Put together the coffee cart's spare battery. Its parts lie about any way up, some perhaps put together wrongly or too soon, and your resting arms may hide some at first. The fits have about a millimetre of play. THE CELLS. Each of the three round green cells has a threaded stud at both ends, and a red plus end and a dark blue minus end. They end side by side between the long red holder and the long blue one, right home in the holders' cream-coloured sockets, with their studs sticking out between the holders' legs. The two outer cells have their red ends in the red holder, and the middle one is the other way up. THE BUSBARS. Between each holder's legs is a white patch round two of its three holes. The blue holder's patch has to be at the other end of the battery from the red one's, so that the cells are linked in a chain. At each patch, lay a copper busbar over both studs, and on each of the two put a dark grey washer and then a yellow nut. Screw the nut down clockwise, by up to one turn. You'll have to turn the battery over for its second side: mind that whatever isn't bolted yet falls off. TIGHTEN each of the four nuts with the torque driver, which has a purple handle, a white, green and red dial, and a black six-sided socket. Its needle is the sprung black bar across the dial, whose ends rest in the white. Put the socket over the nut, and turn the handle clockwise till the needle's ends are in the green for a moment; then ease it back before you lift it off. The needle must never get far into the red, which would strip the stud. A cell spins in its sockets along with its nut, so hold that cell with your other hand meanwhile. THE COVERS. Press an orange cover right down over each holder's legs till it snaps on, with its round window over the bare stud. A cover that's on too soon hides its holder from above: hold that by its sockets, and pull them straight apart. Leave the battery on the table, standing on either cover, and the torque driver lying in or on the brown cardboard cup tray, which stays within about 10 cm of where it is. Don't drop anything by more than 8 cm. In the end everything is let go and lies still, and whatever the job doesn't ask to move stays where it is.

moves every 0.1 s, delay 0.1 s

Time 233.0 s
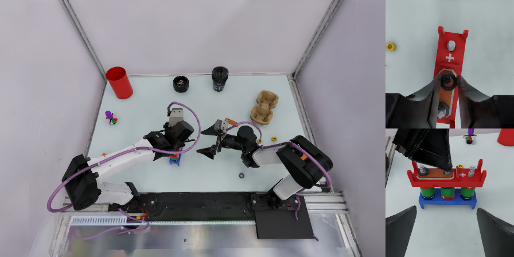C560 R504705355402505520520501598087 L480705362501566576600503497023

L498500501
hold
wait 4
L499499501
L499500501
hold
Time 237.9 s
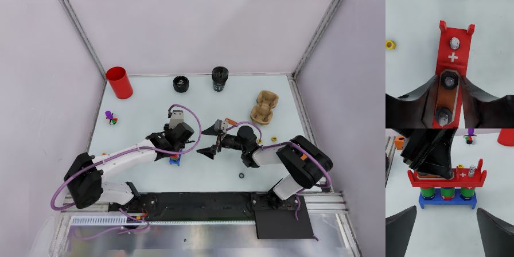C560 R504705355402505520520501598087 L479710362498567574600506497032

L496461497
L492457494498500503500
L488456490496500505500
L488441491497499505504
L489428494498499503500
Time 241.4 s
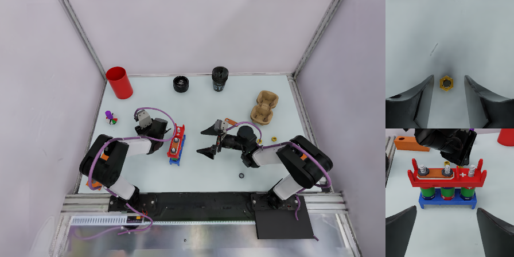C560 R504705355402505520520501598087 L439733382452553570582499557043

L502512500500500500500
L502512499
L501512497498501501500
L501512497497501501500
L501513497497501502500
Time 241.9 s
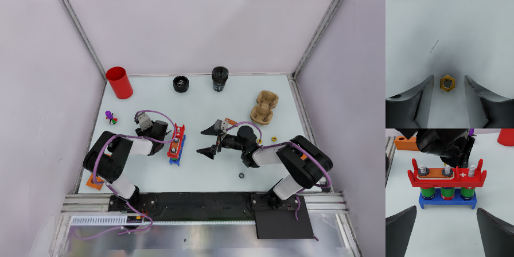C560 R504705355402505520520501598087 L438736382451553569581498558043

L501512497497501502500
L501510497497501501500
L502507498
L502505499
L502504499
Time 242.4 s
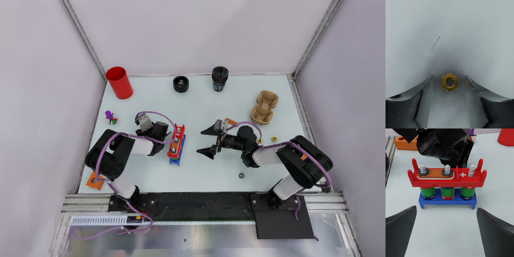C560 R504705355402505520520501598087 L438739381451554568581500558043

L502505499
L502505499
L502504499
L502503500
L503501500
L503501500
L502500501
hold
L501501501500501500466
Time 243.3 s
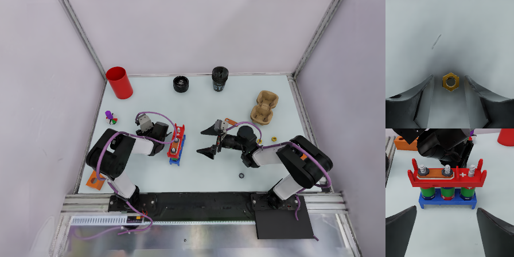C560 R504705355402505520520501598087 L438740381450555568581501558043

L501500501500501500466
L501500500500501500476
L501501499499500500489
L501500499499500500488
L501501499499500500488
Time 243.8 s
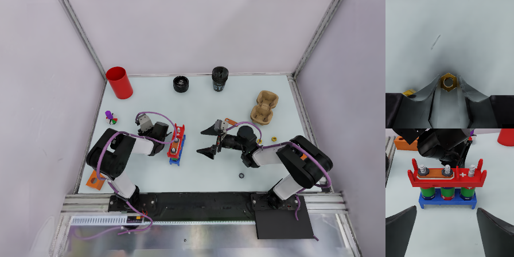C560 R504705355402505520520501598087 L438740381451554568581501558022

L500500499
L500500500
hold
L500500499
L500497497498501501490
L499494496497500502490
L498490495497500502490
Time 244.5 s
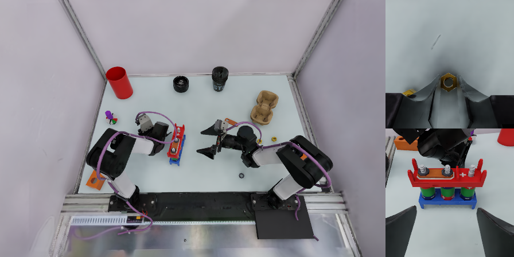C560 R504705355402505520520501598087 L438740381450555567581501558022

L498486495497500502490
L499480497
L501474501
L507471504502506499490
L512471504501512499490
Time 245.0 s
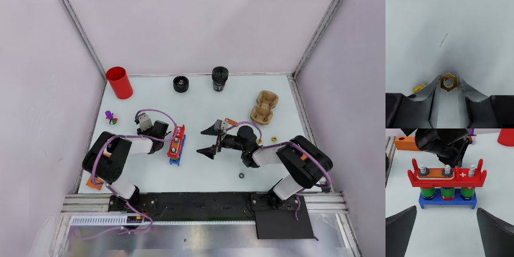C560 R504705355402505520520501598087 L437736378449557564581507558022

L524468492497526500490
L534466480494538501490
L544459466495550501490
L548459456495556501490
L550462451496560501490
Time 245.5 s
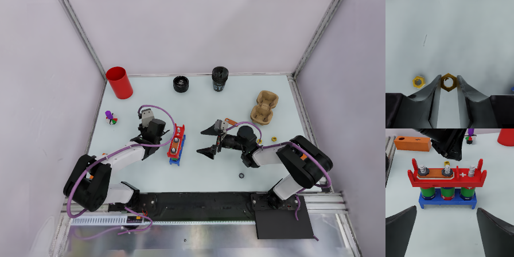C560 R504705355402505520520501598087 L448721374476559577596504527022

L552465451497561501490
L553470450498562501490
L555469451499563500490
L554464457502560499490
L552458463505556497490
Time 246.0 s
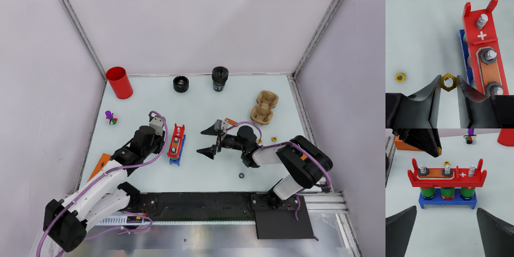C560 R504705355402505520520501598087 L465707357531560573592501460022

L545461474508545495490
L539467484510535494490
L526489489507523496490
L517506492504515498490
L511506496504509498490
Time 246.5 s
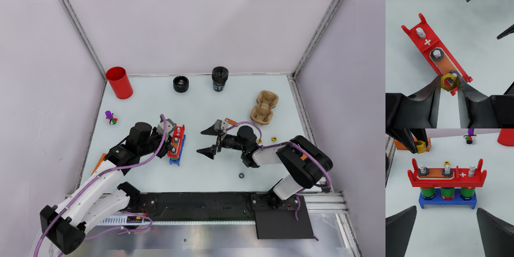C560 R504705355402505520520501598087 L476699349561558555567501426022

L509505499504506498490
L509497502505505496490
L509493503505505496490
L509493504505504496490
L508494504505504496490
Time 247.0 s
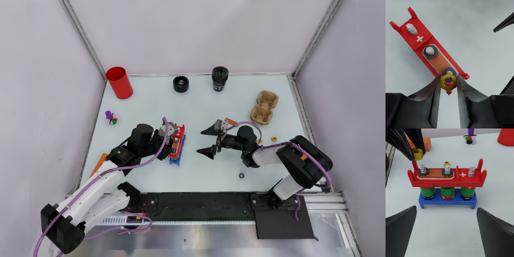C560 R504705355402505520520501598087 L477702347562559552564500423022

L507494504505503496490
L505495504504502497490
L503495503503501498490
L502496502
L500498501
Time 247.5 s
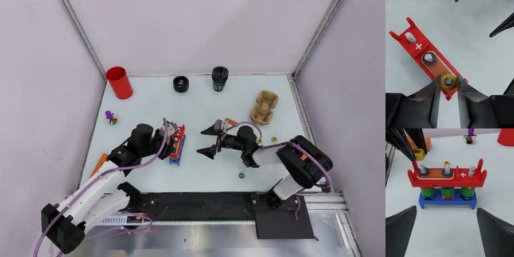C560 R504705355402505520520501598087 L479700348565555552561502421022

hold
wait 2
L500503500501500500490
L501506502
L500508501
L500509501
